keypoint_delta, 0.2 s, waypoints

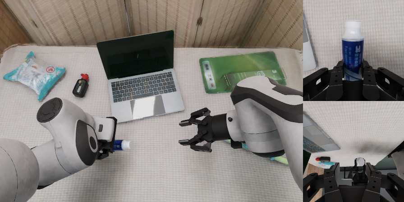R 87 710 217, -81 59 5, -8 -2 -100, 52. L -166 792 199, 25 97 -1, -6 0 -100, 28. Camera 886, -2 91 42, 100 3 0

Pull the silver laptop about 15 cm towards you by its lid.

R506503517502503502501500493 L473505504492501528488502472
